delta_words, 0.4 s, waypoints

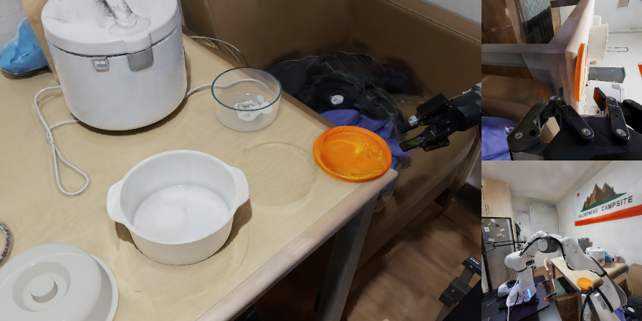R 337 742 784, -92 31 -25, -30 -95 -8, 56. Camera 758, 0 72 70, 100 0 0

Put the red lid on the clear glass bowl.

R left 36 down 9 near 15 tipnear 3 tipleft 14 close 14
